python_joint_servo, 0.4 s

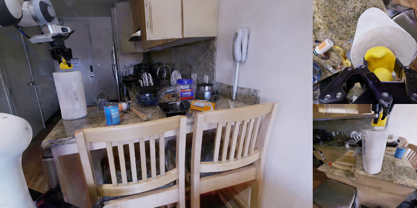R joints 11 2 23 -89 -6 103 27, 534 321 316, 23 3 -97, -11 99 1, 52. Camera -165 -552 330, 88 39 -27, 39 -92 -6
arm.servo_j([0.188, 0.037, 0.393, -1.551, -0.107, 1.806, 0.472])
arm.gripper.move(0.052)

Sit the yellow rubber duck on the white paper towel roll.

arm.servo_j([0.213, 0.119, 0.407, -1.429, -0.149, 1.733, 0.503])
arm.gripper.move(0.011)
